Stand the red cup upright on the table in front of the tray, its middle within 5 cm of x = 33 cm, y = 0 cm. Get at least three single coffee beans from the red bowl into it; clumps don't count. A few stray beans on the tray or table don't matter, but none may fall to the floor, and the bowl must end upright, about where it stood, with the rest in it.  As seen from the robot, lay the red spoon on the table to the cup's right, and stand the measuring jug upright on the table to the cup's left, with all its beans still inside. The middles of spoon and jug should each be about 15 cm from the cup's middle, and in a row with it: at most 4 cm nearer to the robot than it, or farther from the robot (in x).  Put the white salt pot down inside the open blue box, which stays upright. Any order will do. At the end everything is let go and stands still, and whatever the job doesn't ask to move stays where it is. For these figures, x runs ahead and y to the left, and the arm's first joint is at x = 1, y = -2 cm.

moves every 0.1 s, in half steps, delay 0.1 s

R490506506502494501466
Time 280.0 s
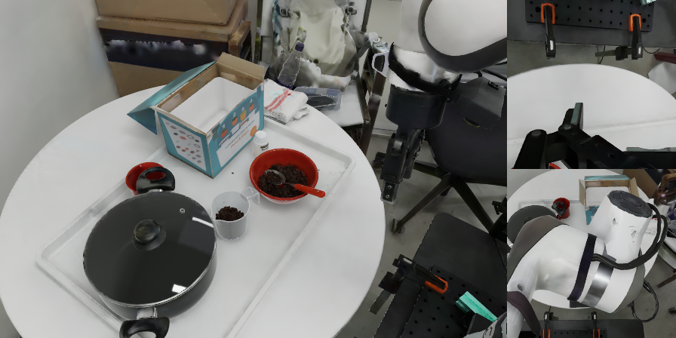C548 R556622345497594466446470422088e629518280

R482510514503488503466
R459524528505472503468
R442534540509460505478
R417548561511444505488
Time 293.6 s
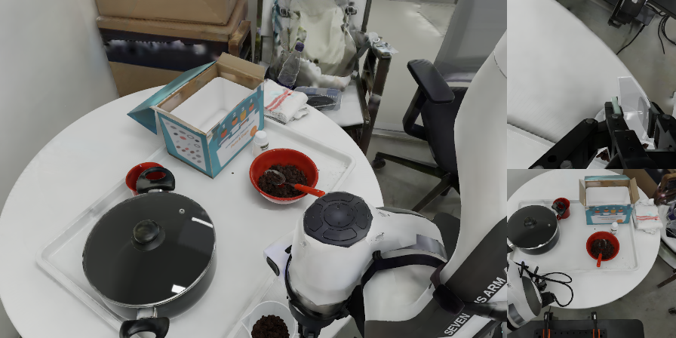C548 R522675310500600500487500401024e581514300

hold
hold
hold
hold
R502498501500500500531
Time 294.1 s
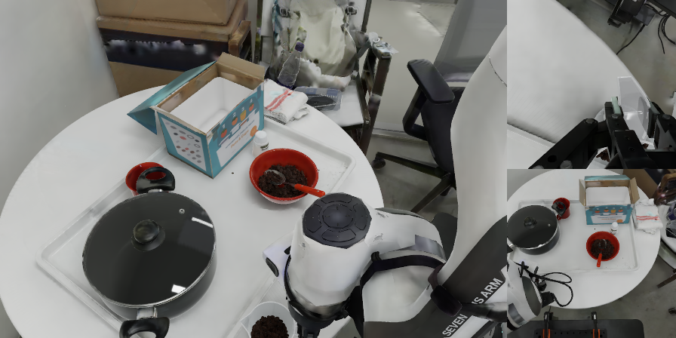C548 R522675310500600500487500401024e580514301

R502498501500500500531
R502498501500500500531
R502498501500500500522
R502498501500500500513
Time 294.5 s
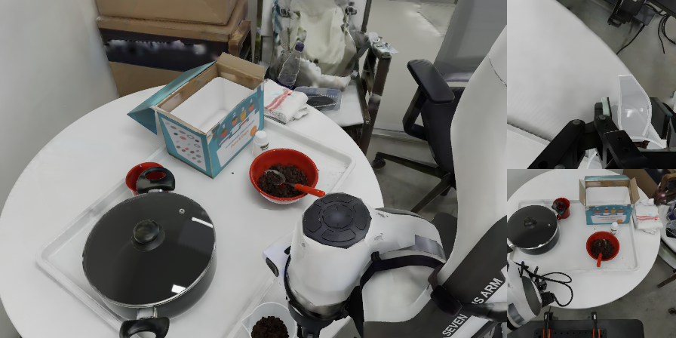C548 R522675310500600500487500401046e580514301

hold
hold
hold
hold
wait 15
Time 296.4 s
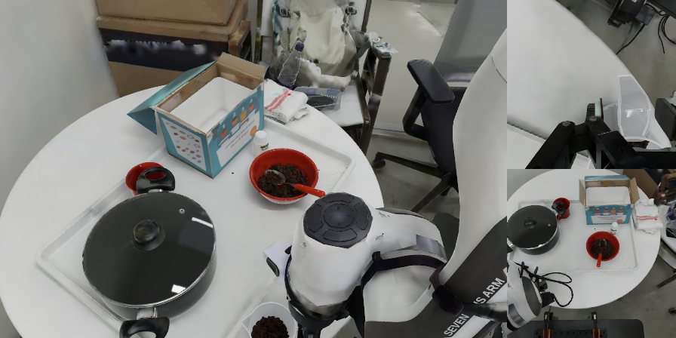C548 R522675310500600500487500401055e581514300

R500486500
R500472500
R499438502
R497408503
R492392539501506504508
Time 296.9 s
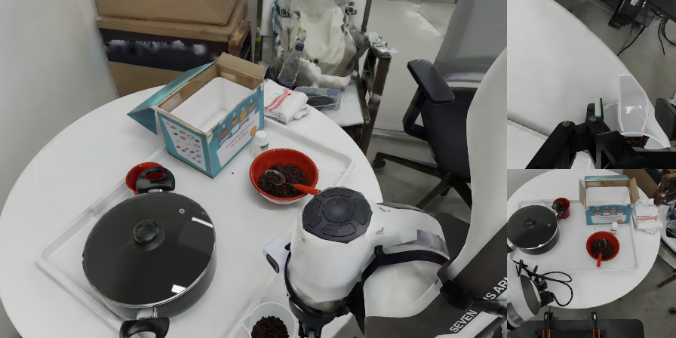C548 R523671311501600500486500401055e586513299

R487386577500510506508
R483414624500514508506
R479446656500518508500
R476476674500520506500
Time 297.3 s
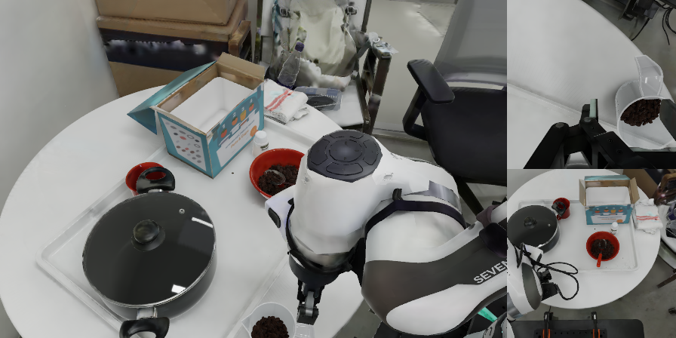C548 R521656322498600501479501402063e603511297

R474494683501518502500
R469504686502518501500
R464510689502518499500
R461514690502518499500
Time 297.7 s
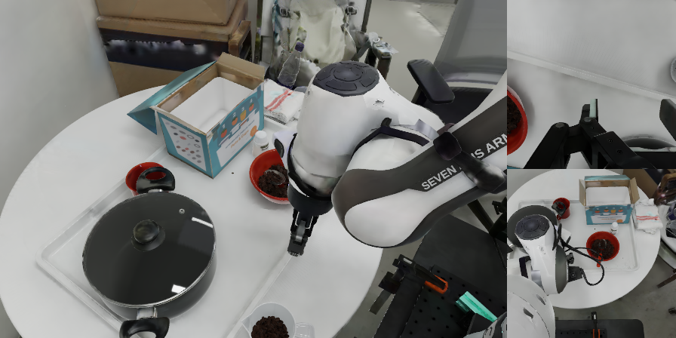C548 R520652347493600502467500406063e601512301

R457516689500520500500
R457518691500520500500
R456518693500520500500
R456518693500518500500
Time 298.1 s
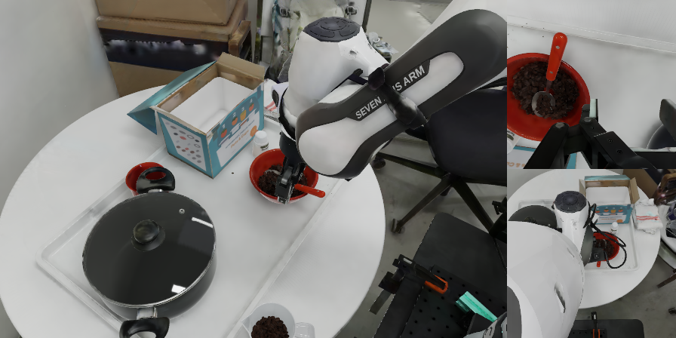C548 R518650374491600504455500411063e590513309

R454518695500518500500
R452522694500518500500
R451528696502518501500
R451544684500514500500
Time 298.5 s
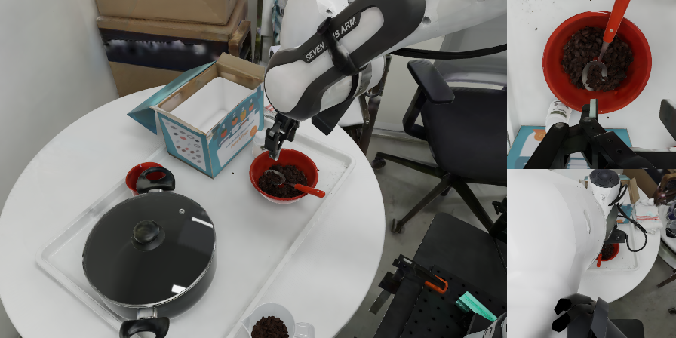C548 R515649401490599506445500417063e578518318

R449558673500508500500
R449568644
R448574617
R452566580
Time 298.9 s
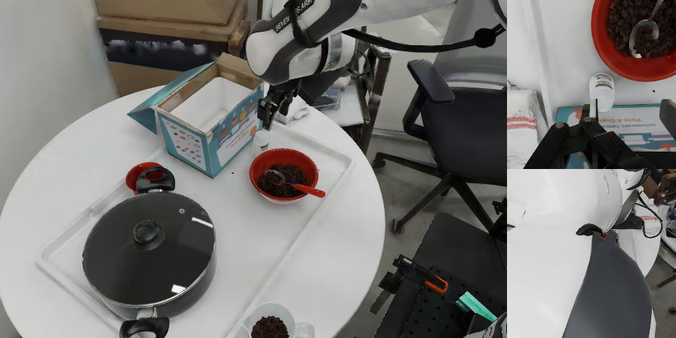C548 R513652424490599508439501421063e568526329

R454556556
R460540533
R464530519
R468524510
